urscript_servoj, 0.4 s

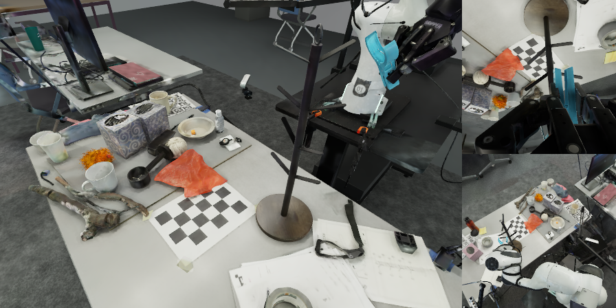R joints 0 -19 29 -133 -27 128 82, 495 176 446, 43 -33 -84, 61 79 0, 20. Camera 1091 308 657, -55 -54 -64, -71 71 0
servoj([-0.0059, -0.3244, 0.5010, -2.3199, -0.4714, 2.2414, 1.4236])
rq_move(196)

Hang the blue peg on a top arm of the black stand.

servoj([-0.0204, -0.2767, 0.5274, -2.2649, -0.5136, 2.2115, 1.4594])
rq_move(254)
